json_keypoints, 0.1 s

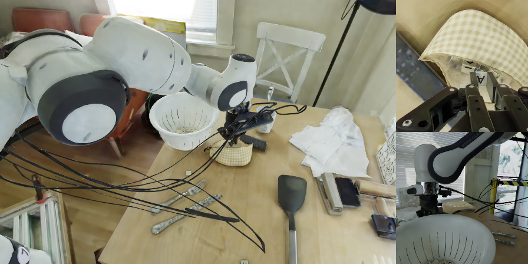R 729 101 61, 0 0 -100, -99 11 0, 17. Camera 328 -348 688, 35 63 -70, 87 -50 -2
{"arm": {"points": [728.3, 101.1, 181.1, 746.9, 99.3, 61.2, 710.2, 103.4, 61.1]}}

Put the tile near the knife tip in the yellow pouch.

{"arm": {"points": [731.6, 106.4, 175.4, 741.6, 105.2, 55.4, 721.7, 107.2, 55.4]}}
